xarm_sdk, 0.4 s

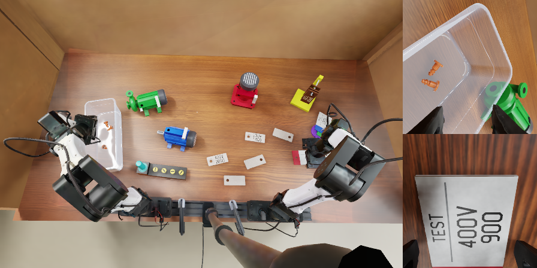R 226 -409 15, 0 0 -100, -100 -4 0, 77. L 302 469 143, 69 7 -73, 70 -32 63, 37. Camera -37 23 930, 36 2 -93, 4 -100 -1
right.set_servo_cartesian([225.6, -409.3, 15.3, -179.7, -0.1, -87.9])
right.set_gripper_position(695)
left.set_servo_cartesian([302.3, 468.9, 142.9, 138.8, -15.5, 78.6])
left.set_gripper_position(331)

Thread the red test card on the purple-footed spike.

right.set_servo_cartesian([225.5, -408.9, 13.7, -180.2, -0.1, -87.8])
right.set_gripper_position(574)
left.set_servo_cartesian([302.3, 468.7, 142.9, 138.8, -15.5, 78.7])
left.set_gripper_position(343)
